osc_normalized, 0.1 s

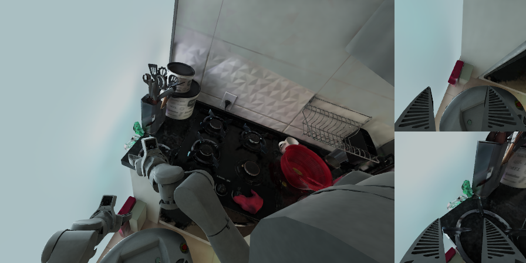R 471 -62 81, 77 7 -64, 9 -100 0, 91. L 349 80 -183, 40 -14 -90, -34 -94 0, 119. Base. Head -26 48. Camera 60 -1 661, 58 -42 -70, -38 -90 22

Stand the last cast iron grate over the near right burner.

[-0.006, 0.019, -0.001, 0.001, 0.004, -0.002, -0.54, 0.000, 0.000, 0.000, 0.000, 0.000, 0.000, -0.98, 0.000, 0.000, 0.000, 0.000, 0.000]
